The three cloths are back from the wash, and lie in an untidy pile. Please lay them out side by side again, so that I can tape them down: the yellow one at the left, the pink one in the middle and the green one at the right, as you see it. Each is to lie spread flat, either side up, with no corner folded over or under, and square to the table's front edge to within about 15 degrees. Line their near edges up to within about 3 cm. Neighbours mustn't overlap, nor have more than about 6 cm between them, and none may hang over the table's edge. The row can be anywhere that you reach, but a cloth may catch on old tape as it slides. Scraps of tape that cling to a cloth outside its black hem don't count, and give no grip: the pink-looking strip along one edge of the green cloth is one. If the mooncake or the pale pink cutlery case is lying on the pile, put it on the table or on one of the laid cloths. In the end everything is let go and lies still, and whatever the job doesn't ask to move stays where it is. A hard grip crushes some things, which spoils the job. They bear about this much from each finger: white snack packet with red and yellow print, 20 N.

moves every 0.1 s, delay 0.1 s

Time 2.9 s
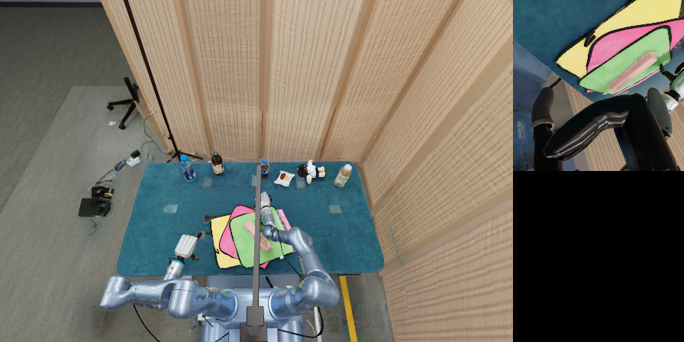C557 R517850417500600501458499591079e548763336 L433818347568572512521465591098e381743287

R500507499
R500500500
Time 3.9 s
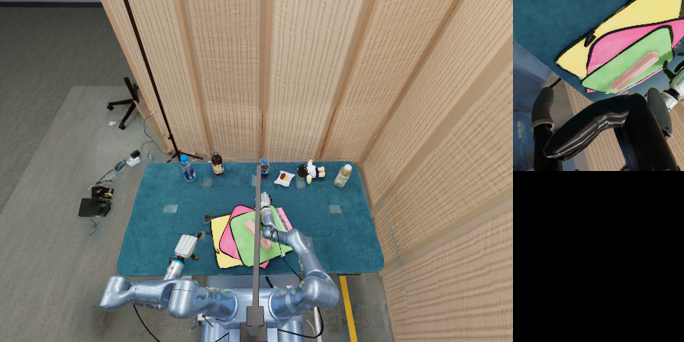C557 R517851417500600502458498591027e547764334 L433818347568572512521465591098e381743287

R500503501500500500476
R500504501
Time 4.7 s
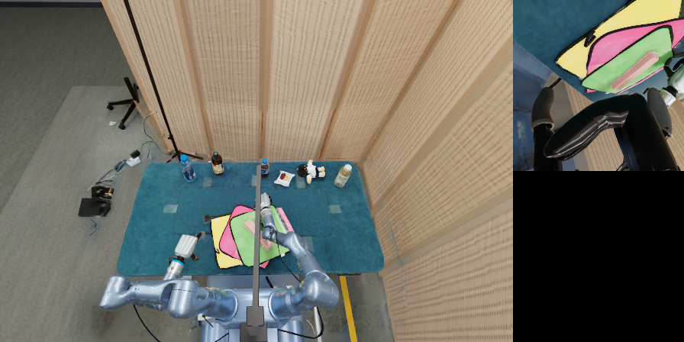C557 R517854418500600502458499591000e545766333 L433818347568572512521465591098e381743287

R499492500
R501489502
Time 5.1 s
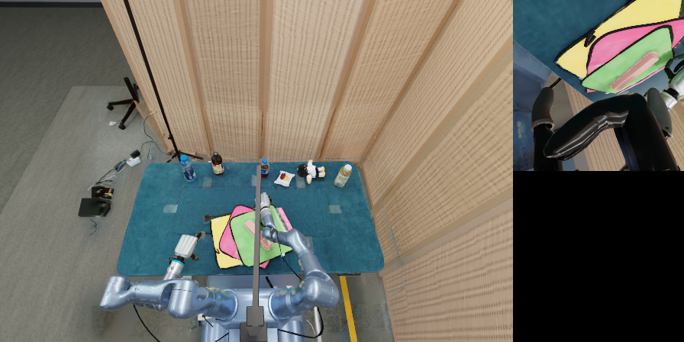C557 R517851417500600501458499591000e547764335 L433818347568572512521465591098e381743287

hold
hold
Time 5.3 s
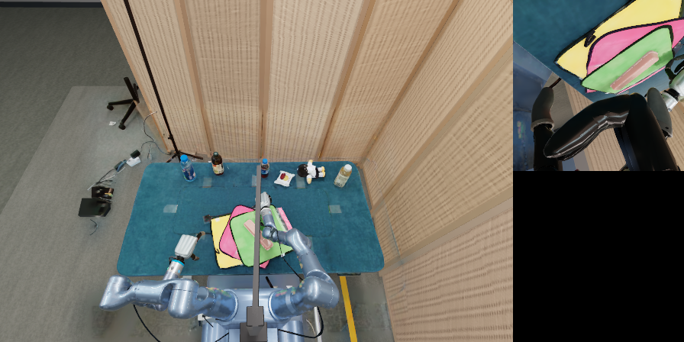C557 R517851417500600501458499591000e547764335 L433818347568572512521465591098e381743287

R501498502
R501498502
hold
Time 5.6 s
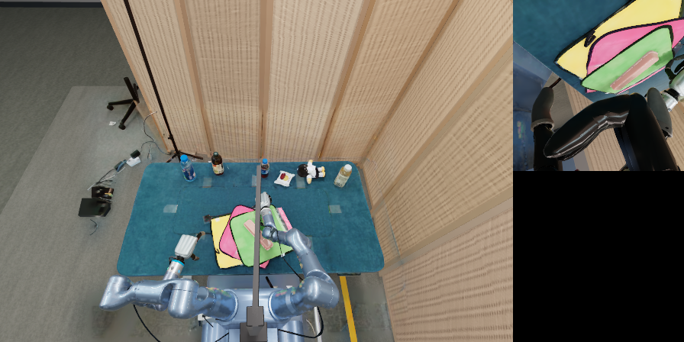C557 R517851417500600501458499591000e547764335 L433818347568572512521465591098e381743287

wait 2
R508500500499500500500
R515500499498501500500
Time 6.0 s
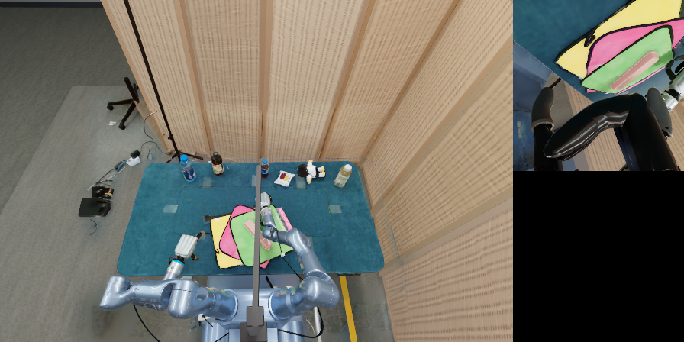C557 R517850417500600501458499591000e548763335 L433818347568572512521465591098e381743287

R529500498499502500500
R537501497500503500500
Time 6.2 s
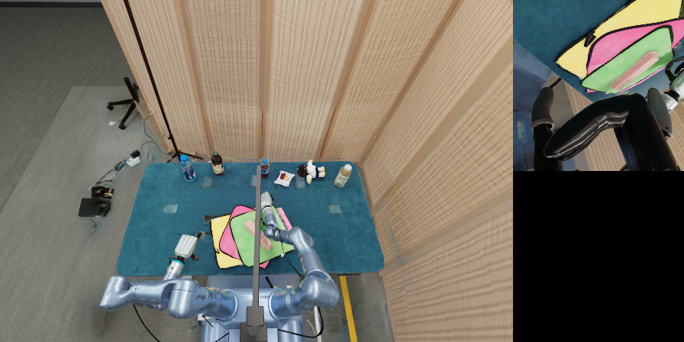C557 R520850417499600500459500591000e550762336 L433818347568572512521465591098e381743287

R533501498500503499500
R523500499
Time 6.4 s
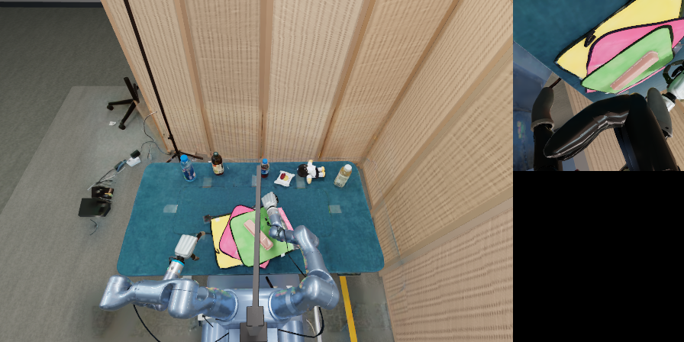C557 R529850417500600500461500592000e556761337 L433818347568572512521465591098e381743287

R509501499
R505501499
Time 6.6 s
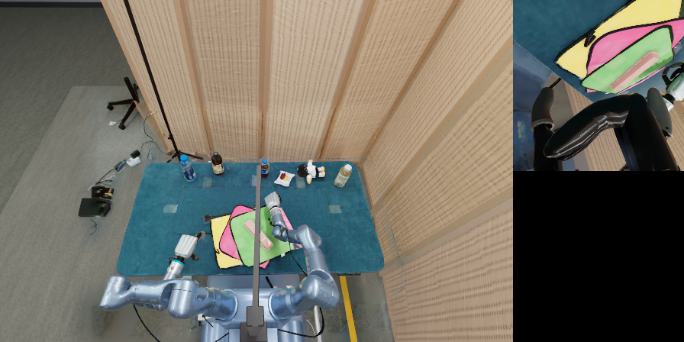C557 R531850417500600500461500592000e557761337 L433818347568572512521465591098e381743287

hold
hold
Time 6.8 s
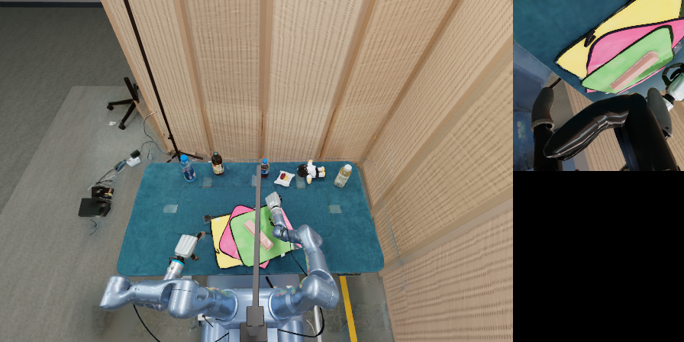C557 R531850417500600500461500592000e558761337 L433818347568572512521465591098e381743287

hold
hold
hold
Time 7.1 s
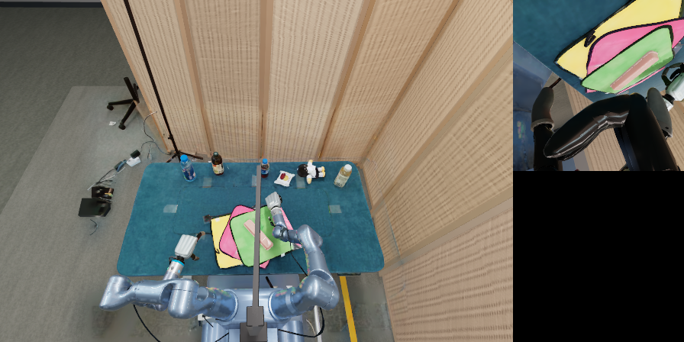C557 R531850417500600500461500592000e558761337 L433818347568572512521465591098e381743287

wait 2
R500494500500501500540 L501502503501502502484
R500489500500501500540 L501504506501505504484
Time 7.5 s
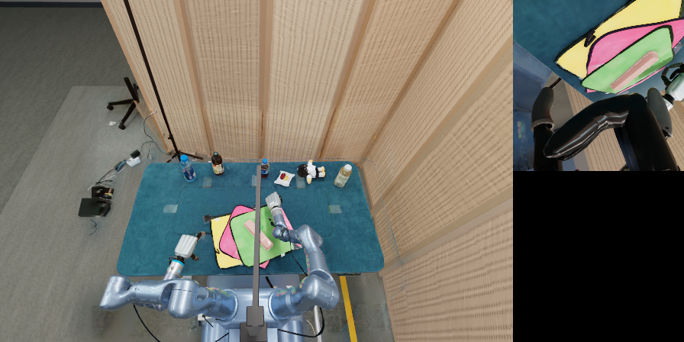C557 R532850417500600500462500592005e558760337 L433819347568573512522465591095e381743287

R499477496500498501540 L503507513502510508493
R499469490500496501540 L504511518503514511500
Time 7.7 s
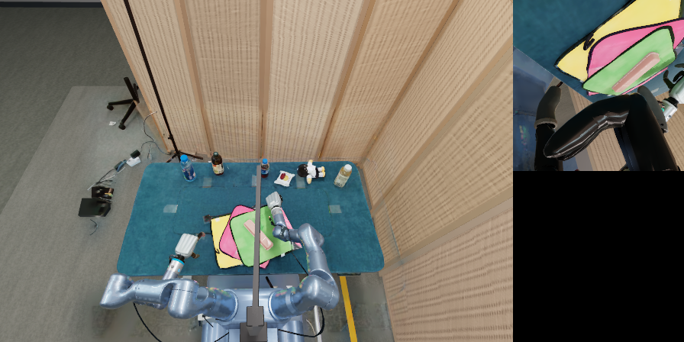C557 R531846416500600500461500592037e561756339 L433820350564576509529465589085e382743291

R502472478500493500537 L505513523504516513500
R503479467500490500521 L504514524505517515500
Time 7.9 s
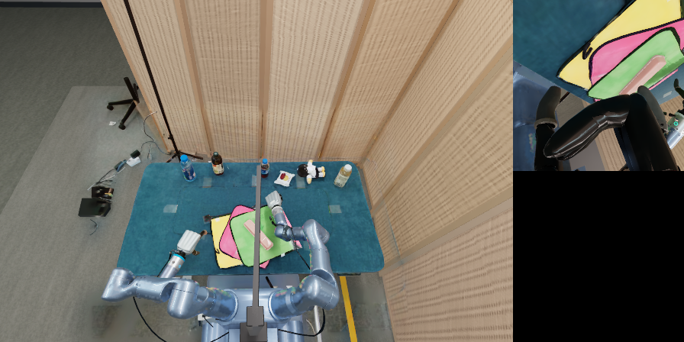C557 R531840412500600500457500590066e566751340 L434822355558581504542466584085e383742296

R502490459499489500509 L504514524505518515500
R503495458500489500505 L505515524504518515500
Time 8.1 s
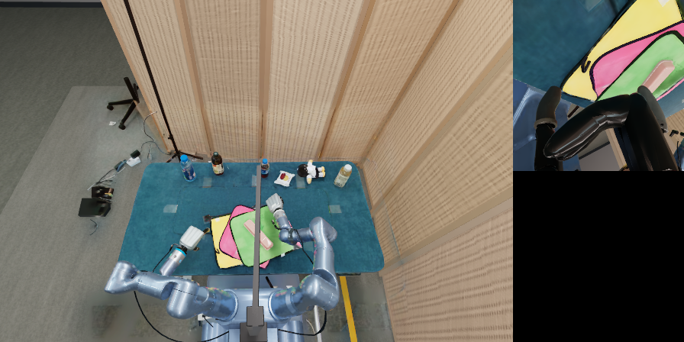C557 R532837404500600500449500586070e572747340 L435825360549587501555468577085e384742301

R502499457500489500500 L505515523504517515500
R502500457500489500500 L505516522504517515500
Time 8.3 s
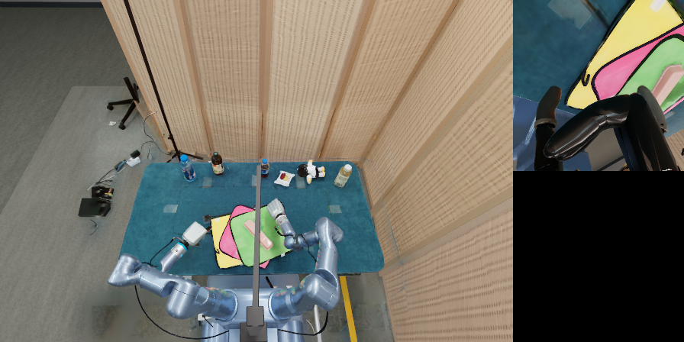C557 R532837395500600500442500582070e577746338 L436827365540592498567472568085e386741307

R502500463500490500500 L505518521504518515500
R502501468499492500500 L505519521504518515500
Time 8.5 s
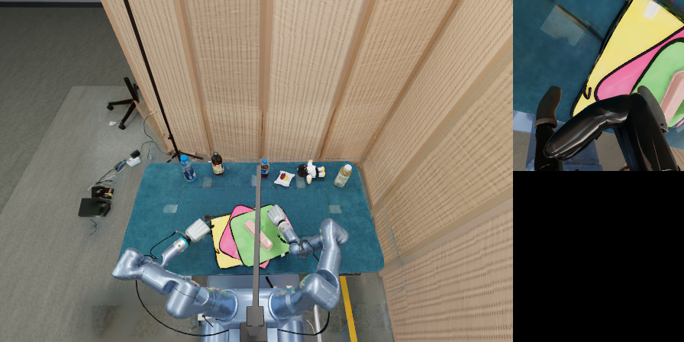C557 R532837389500600500438500578070e580746337 L436830369532595497575476561085e388741311

R502500479500495500500 L504521519504518516500
R501500486500497500500 L504523518505517516500
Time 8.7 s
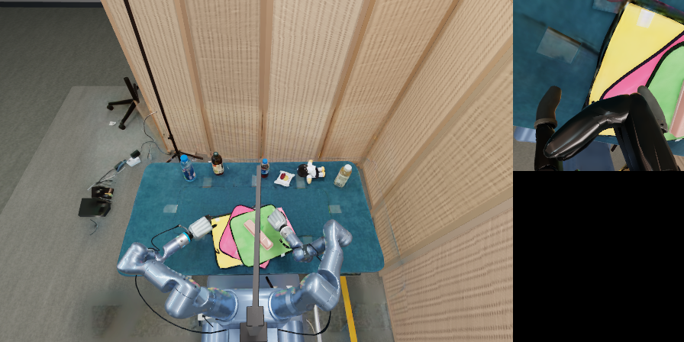C557 R533837383500600500433500574070e583746336 L437834374518598497587485548085e393743317

R501500494 L503525513504517515500
R500500498 L502527509504517514500
